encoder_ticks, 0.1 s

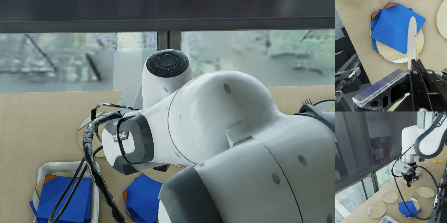R joints 28 25 -8 -126 7 151 120, 523 188 176, 1 1 -100, 96 -27 1, 3. Camera -10 190 1211, 53 0 -85, -1 -100 0
2372,2333,1954,613,2128,3768,3415,3

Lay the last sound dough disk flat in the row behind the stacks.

2371,2350,1953,633,2128,3758,3414,3
